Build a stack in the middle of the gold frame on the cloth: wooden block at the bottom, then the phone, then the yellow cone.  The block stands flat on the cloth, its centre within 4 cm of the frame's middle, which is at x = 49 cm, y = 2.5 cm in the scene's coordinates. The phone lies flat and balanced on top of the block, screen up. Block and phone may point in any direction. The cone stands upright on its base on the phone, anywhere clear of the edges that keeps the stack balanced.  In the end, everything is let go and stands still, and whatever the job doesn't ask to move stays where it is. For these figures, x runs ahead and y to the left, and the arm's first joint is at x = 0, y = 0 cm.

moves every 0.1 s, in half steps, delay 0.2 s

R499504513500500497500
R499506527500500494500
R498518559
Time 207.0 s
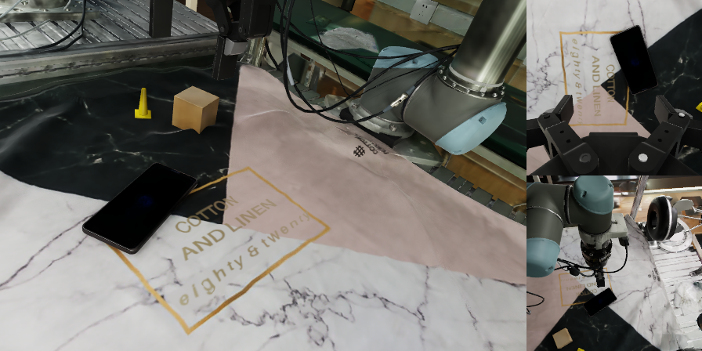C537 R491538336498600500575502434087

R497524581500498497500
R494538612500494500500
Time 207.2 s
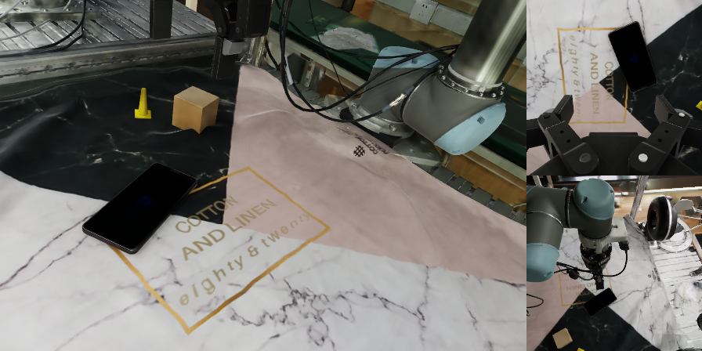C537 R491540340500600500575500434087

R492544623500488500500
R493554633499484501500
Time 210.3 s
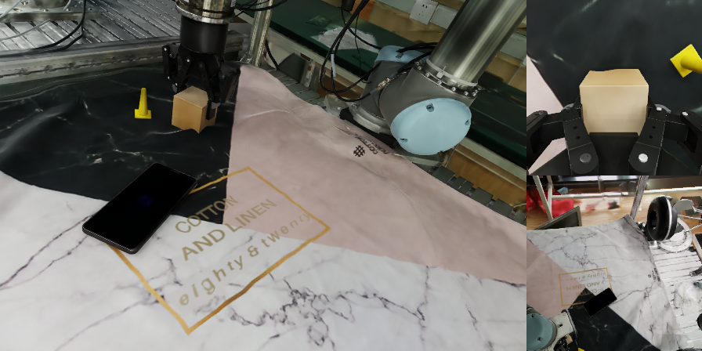C537 R488587401500600500591500458060

R499498499500500500460
hold
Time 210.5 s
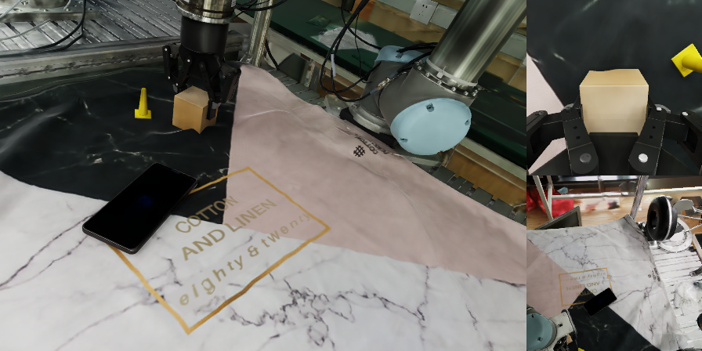C537 R488587401500600500591500458060

hold
hold
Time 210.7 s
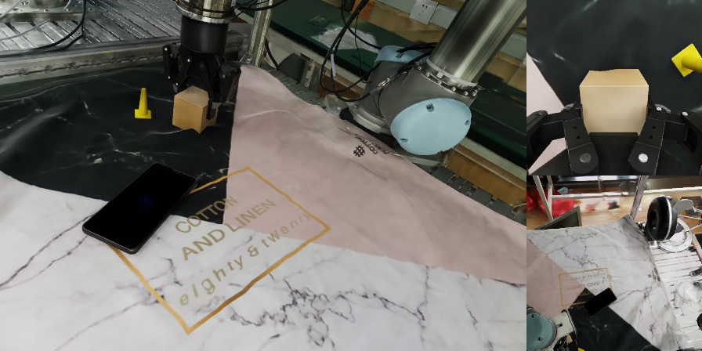C537 R488587401500600500591500458060

hold
R500486500
R501474499
R510458473
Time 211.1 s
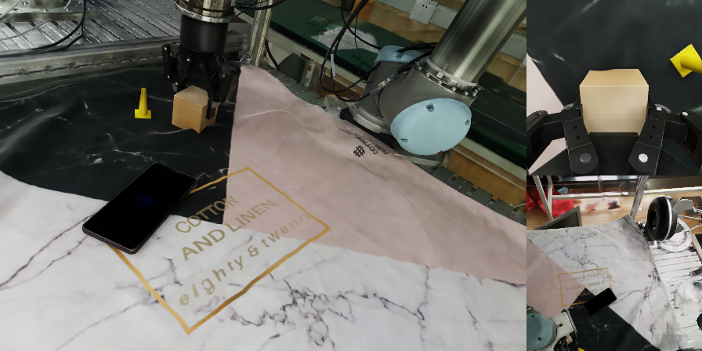C537 R488586401501600500591499458059

R519454449
R533458409
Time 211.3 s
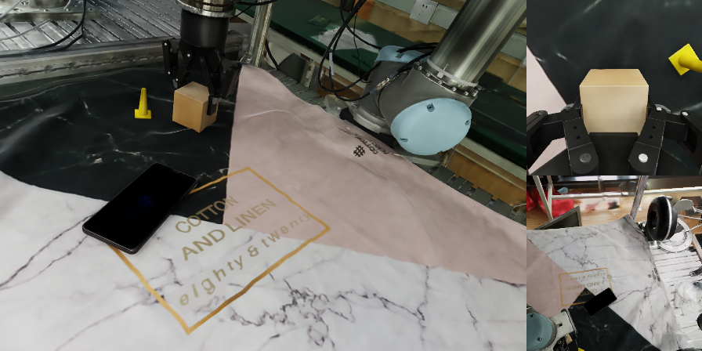C537 R488583400501600500591499458059

R541466392
R548476374
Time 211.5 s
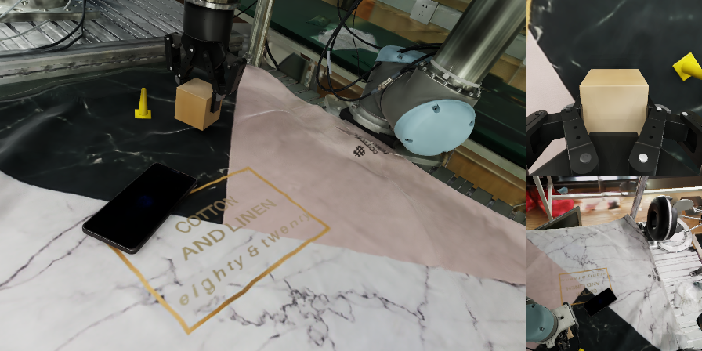C537 R490579393501600500591499458059

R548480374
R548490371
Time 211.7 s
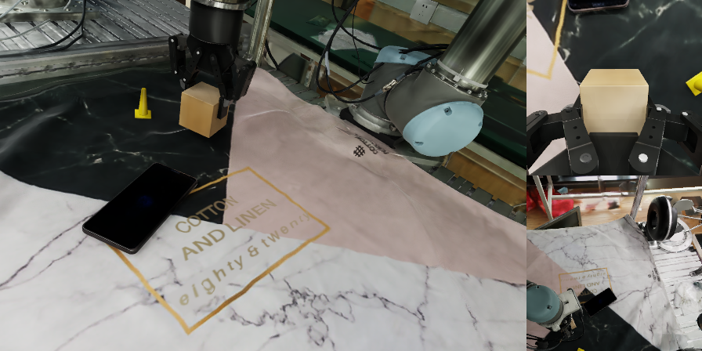C537 R495576382500600500591500458059

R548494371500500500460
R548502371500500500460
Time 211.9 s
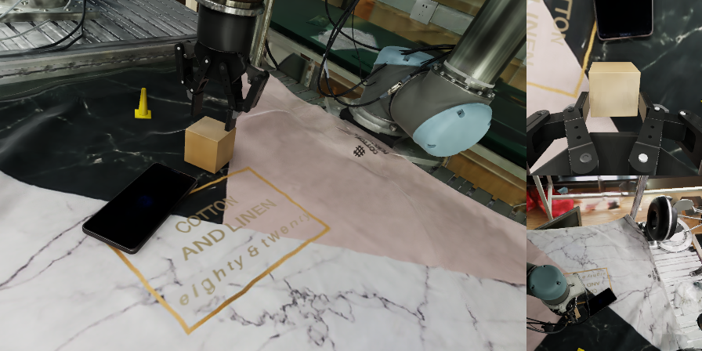C537 R499575370500600500591500458049

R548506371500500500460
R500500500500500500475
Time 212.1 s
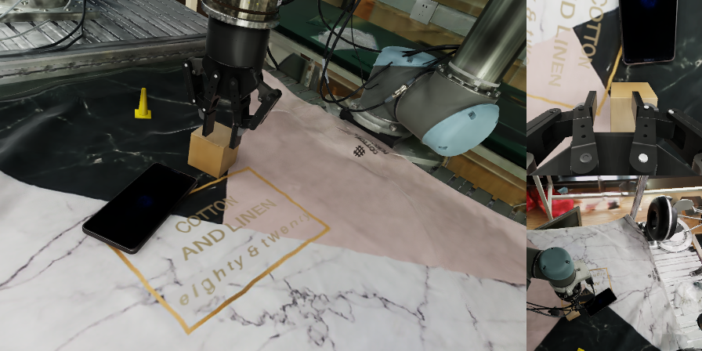C537 R504575358500600500591500458025

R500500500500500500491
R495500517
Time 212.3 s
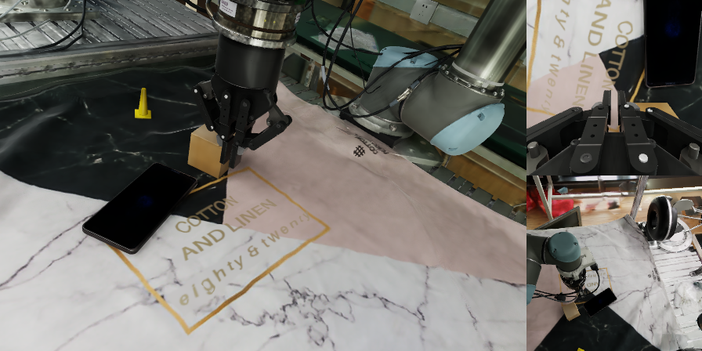C537 R507576350500600500591500458001

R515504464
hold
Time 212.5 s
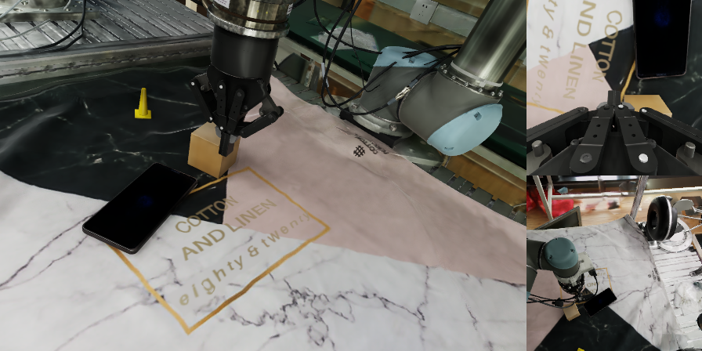C537 R506575352500600500591500458001

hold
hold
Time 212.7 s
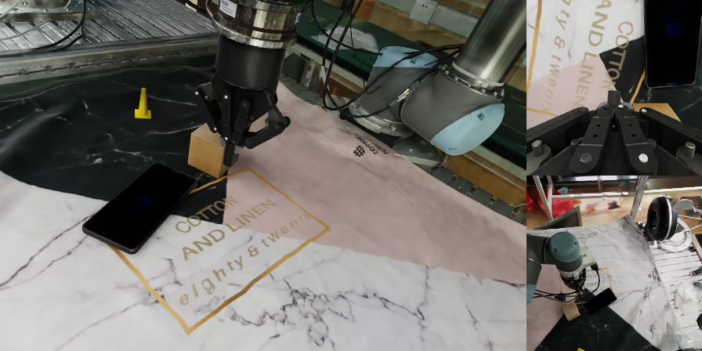C537 R506575352500600500591500458001

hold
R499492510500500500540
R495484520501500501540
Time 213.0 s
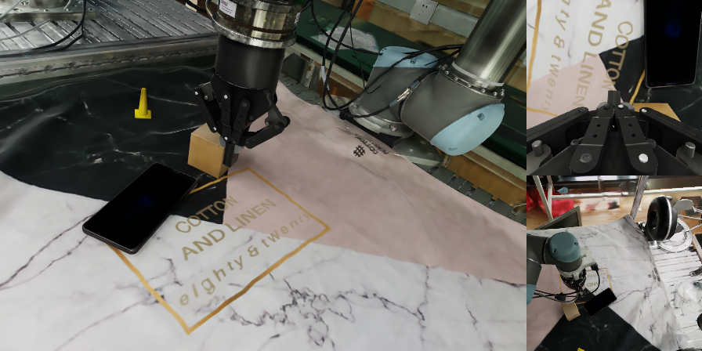C537 R506575352500600500591500458001

R485482553500500500540
R475484577500500500540
